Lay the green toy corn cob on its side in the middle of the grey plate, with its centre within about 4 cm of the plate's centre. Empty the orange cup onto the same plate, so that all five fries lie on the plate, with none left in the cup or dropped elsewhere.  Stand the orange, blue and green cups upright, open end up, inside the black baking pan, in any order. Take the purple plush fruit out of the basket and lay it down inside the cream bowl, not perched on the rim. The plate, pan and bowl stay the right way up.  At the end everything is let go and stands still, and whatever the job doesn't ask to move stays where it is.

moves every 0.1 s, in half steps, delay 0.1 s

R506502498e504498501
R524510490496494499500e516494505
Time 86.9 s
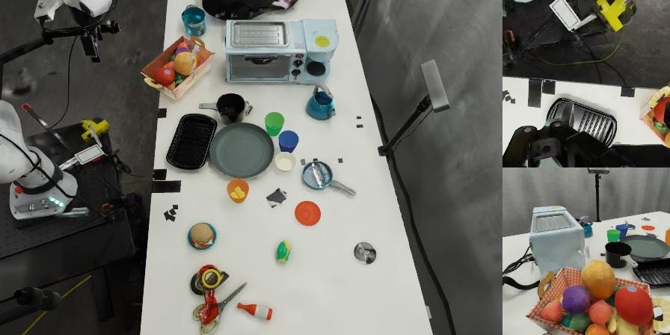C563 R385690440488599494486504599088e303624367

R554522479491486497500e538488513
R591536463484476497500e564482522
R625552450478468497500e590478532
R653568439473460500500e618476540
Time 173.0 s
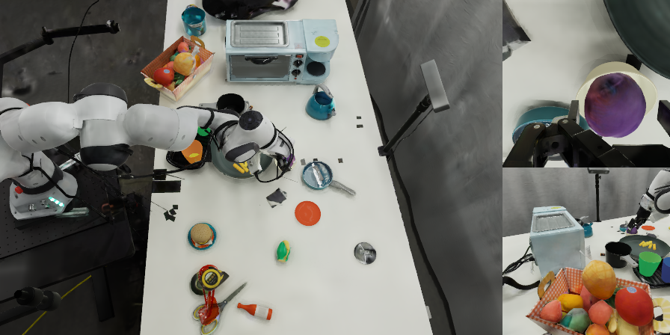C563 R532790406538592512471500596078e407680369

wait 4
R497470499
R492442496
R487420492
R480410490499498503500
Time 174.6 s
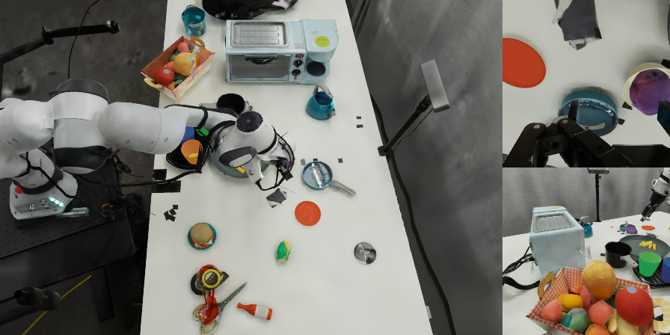C563 R528773387535593508456509589078e401666360

R489494418483462507500
R489494418483462507500
R491494419483460507500
R493494418485460507500
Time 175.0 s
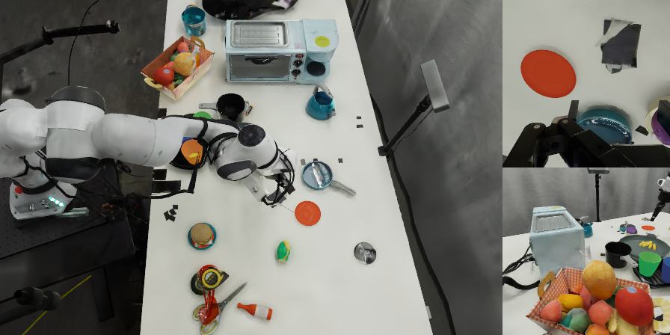C563 R526773372532595504442516580078e399666353

R495492418485462507500
R496492415485462507500
R501492416483462507500
R503490415483462507500
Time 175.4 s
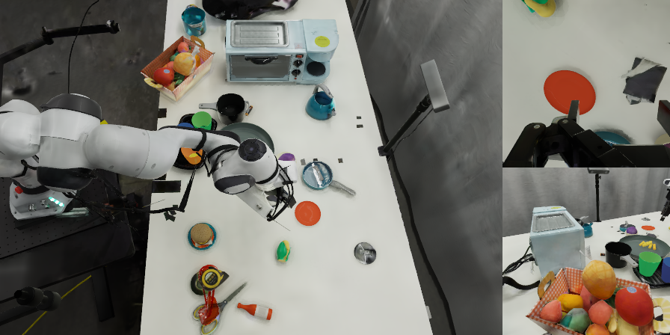C563 R524773358528596501429520567078e397665348

R505492417485462507500
R507492416485462507500
R507496416487464506500
R509500415487464506500
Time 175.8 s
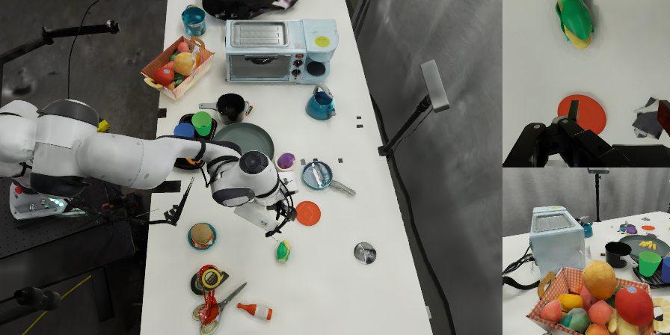C563 R522772344525597496418524552078e396665344

R512504444493474504500
R516510451497478503500
R516516459499482503500
R518520459501484502500
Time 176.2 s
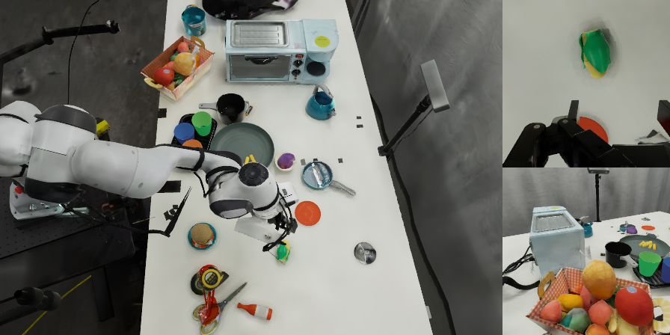C563 R521771332524597492412525541078e395666341

R520518471501488502500
R519518473503490501500
R520518477503492501500
R519518479504492501500
